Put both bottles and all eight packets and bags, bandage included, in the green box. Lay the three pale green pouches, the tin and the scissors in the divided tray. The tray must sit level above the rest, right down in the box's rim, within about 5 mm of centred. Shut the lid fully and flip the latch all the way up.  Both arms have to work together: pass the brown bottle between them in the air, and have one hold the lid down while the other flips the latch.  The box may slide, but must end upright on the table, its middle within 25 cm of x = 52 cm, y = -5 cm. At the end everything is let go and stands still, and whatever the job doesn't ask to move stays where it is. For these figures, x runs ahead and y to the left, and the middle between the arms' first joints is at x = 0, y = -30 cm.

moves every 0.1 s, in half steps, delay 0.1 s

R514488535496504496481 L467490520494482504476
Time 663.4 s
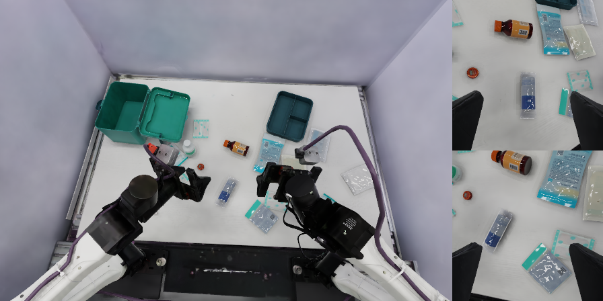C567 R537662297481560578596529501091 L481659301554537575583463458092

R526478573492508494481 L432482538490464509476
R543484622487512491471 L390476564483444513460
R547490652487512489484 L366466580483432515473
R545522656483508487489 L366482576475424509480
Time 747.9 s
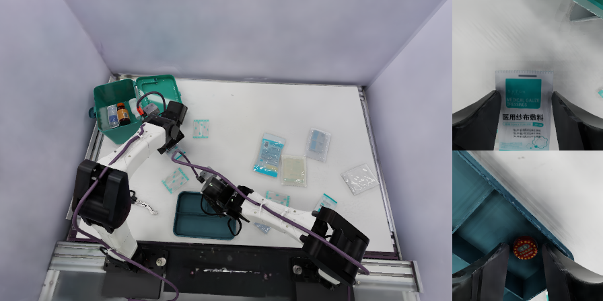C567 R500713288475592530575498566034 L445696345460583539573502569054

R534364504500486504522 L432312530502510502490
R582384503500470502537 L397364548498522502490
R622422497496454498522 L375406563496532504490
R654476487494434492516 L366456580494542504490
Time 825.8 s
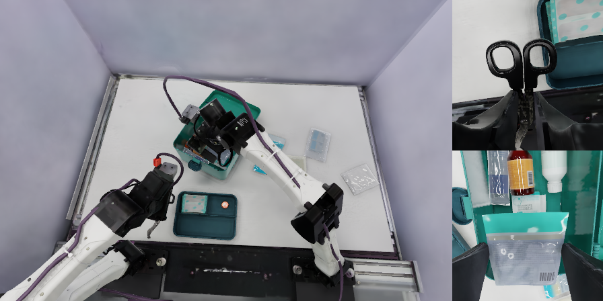C567 R490675330458584535552491585074 L454684279507594534595504470019

R484518531498490500490 L591486481503602488490
R503548512489492491490 L591484481503604488490
R522586495479494481490 L591486483503604486490
R529608488473496478490 L593484483501606484490
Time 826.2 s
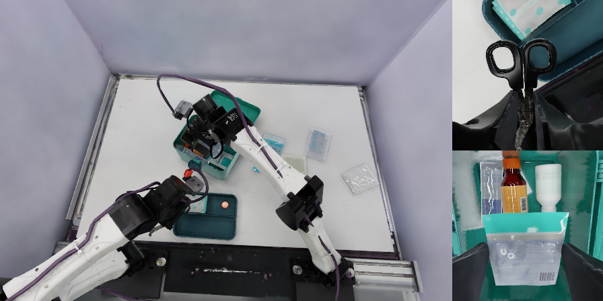C567 R485683336459585532549492587074 L464687274520595523567503426019

R529600488475496481490 L605494480503604482490
R529584490481496485490 L621504477503604480490
R528556492487496491490 L627522475503594478490
R524544493490496495490 L627536475501582476490
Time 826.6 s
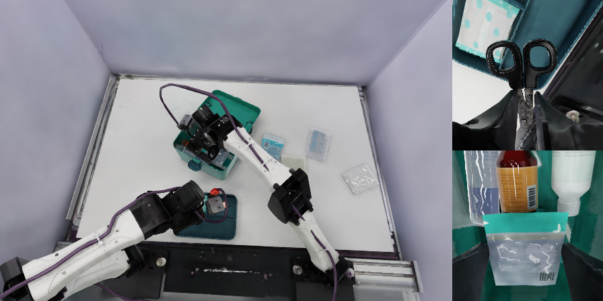C567 R489700333469593521549497587074 L475692270527596507526500403019

R516536499494496498490 L611532480501564476490
R512532503496496500490 L597530480501552478490
R510530503496496500490 L571528484501536480490
R512532501496496498490 L553530489501522480490
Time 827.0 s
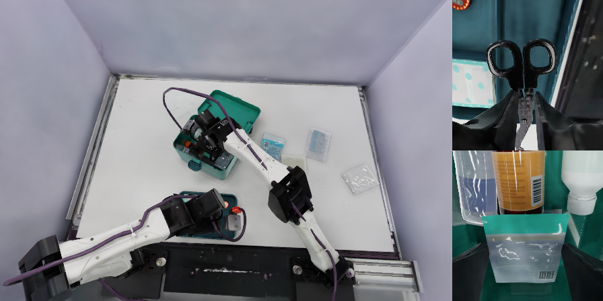C567 R491705332470594518548499587074 L485699268530596500503500400019

R514532501494496496490 L540528492499514482490
R516534499494498496490 L536526494497510482490
R516530499494498496490 L538518494497510482490
R516530499494498496490 L538514494497508482490
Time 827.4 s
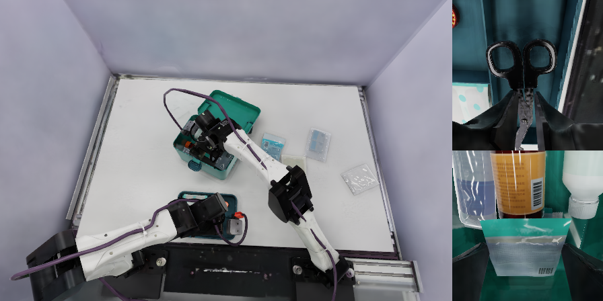C567 R491706332470594518548499588074 L486706267531595500498500400019

R516524499494498496490 L536510494497508484490
R516524499494498496490 L536506494497508484490
R516524499494498496490 L534504494497508484490
R516522499494498494490 L532502492497508484490
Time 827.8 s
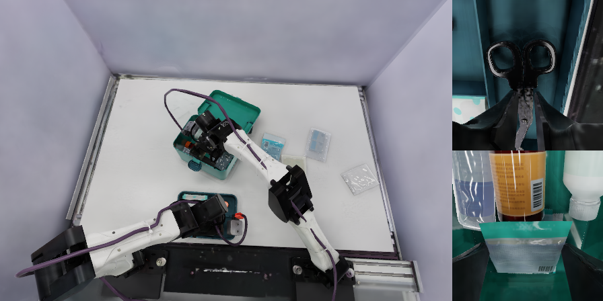C567 R491707332470594517548499588074 L487710268531595500498500400019

R514520499496498494490 L530496492497508486490
R510516497 L530490492497508486490
R506514498 L530488492497506486490
R506512498 L530486492495506486490
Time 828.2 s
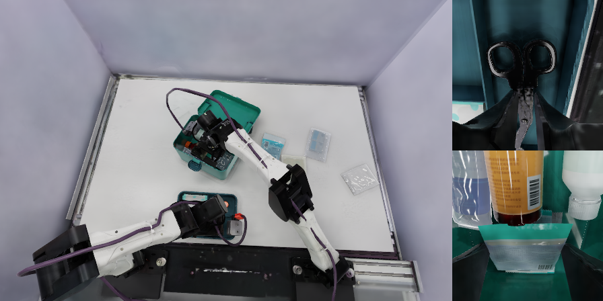C567 R492708333470594516548500588074 L487712268532595500498501400019

R506512498 L530486492495506486490
R506512498 L528486492495506488490
R506512498 L526486493497506488490
R506512498 L522488495498506492490
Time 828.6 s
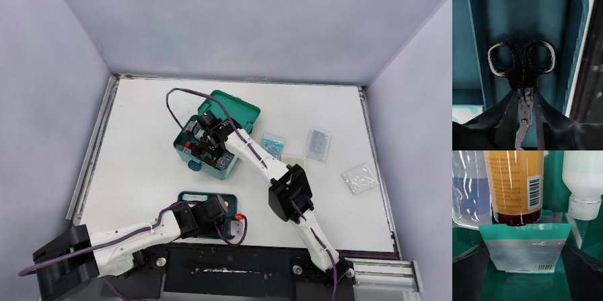C567 R492708333470594516548500588074 L488712267534594499497500400019

R506512498 L518488497500504494490
R506512498 L512490501
R506512498 L510490503
R506512498 L506492504
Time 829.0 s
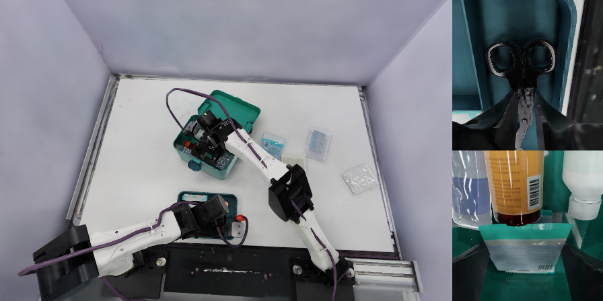C567 R492708333470594516548500588074 L490711266536593497495499400019

R506512498 L504494504
R506512498
R506512498
R506512498
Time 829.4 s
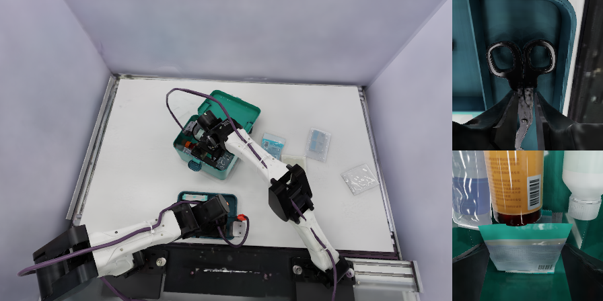C567 R492708333470594516548500588074 L491710267538593497495499400019

R506512498
R506512498
R506512498
R506512498498500496514 L498500500500500500516
R506512498498500496510 L496500500500500500516
R506512498498500496508 L498500500500500500514
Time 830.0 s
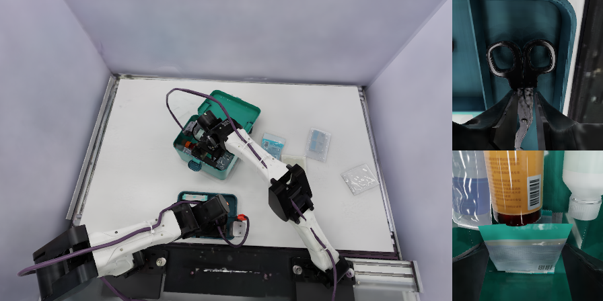C567 R492710332471594515547500588079 L491710267538593497495499400026

R502494500
R498470504506500504500
R496466504506500504500
R496466504506500504500
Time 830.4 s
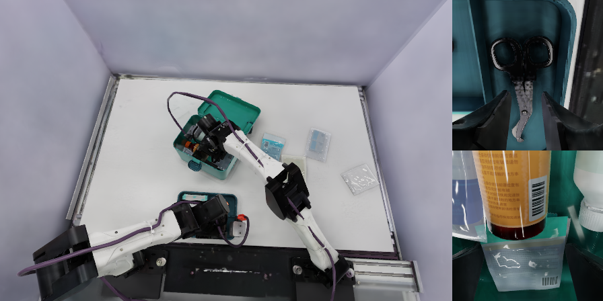C567 R493714332473595513547502588083 L491710267538593497494499400033

R496468504504500504500
R496468504504500504500
R486430509511500509500 L496466500
R477394513515500513500 L496428500
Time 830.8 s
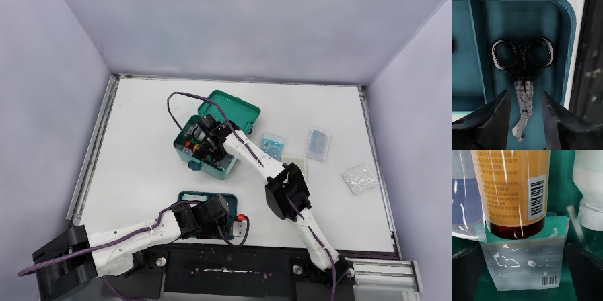C567 R493714332473596513547501588083 L491710267538593497494499400033

R467348518523500521500 L461400516500480496500
R457318522530500526500 L424392532500460492500
R469304518534500532500 L368418544498438494500
R478300509538500536500 L343440549494426496500
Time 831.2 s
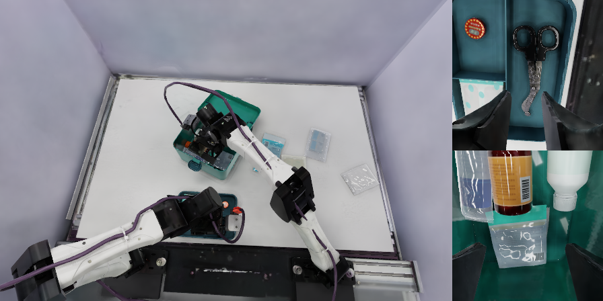C567 R490695336465591523548496588083 L487694271545589505504504400033

R540346494528524526500 L342468541494420498500
R593390487517546517500 L348492531494416500500
R638444490507566510508 L351504525494414498500
R656474503504576508508 L352502533498410496500
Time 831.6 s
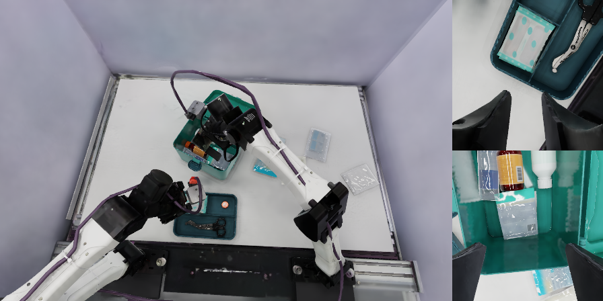C567 R498672331459584536555491583084 L464683282545584529545507411033

R663504509502586508507 L348500543502408494500
R661520505502590508500 L352498545502410492500
R654532503504592508500 L358500544503412490500
R653538505507592510500 L365496548505416488500
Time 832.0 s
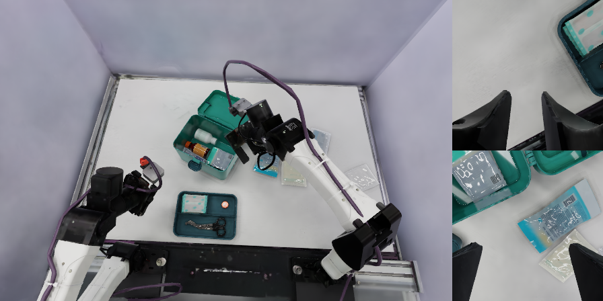C567 R527672327478586547583491556091 L439679290526580554583509445033

R655544507506592508500 L369488556511418485500
R657548507506592508500 L370482566515418485500
R657548505508592508500 L378474571519424485500
R656550503508594508500 L386466573523430489500
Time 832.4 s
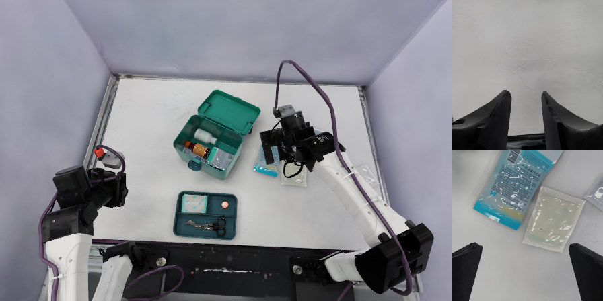C567 R553679323500586550598492515091 L418679295504578562599506487033

R656550501508596508500 L412466565522444493500
R658548501510600507500 L431470552520456495500
R658550499508600508500 L450474539516468499500
R660552495508600506500 L460480530512476499500
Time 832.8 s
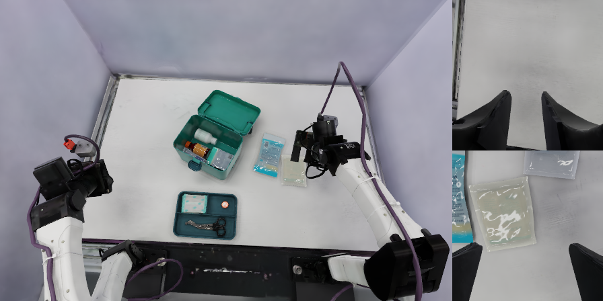C567 R578687320521587545595493469091 L406676302491575566599501512033

R658550495508596504500 L469486524508482500500
R658554495506592504500 L475488519506486502500
R646560494504574502500 L479490517506488502500
R634560492502556502500 L481492515506490502500
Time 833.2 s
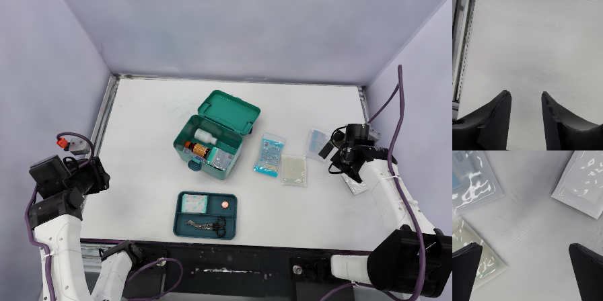C567 R604692317537587533571497429091 L404675303488574567598500517033

R612552498502540500500 L481492515506490502500
R596544502502530500500 L481492515506492502500
R576540506502524500500 L485494513504492502500
R567534508502518500500 L488496509502494502500
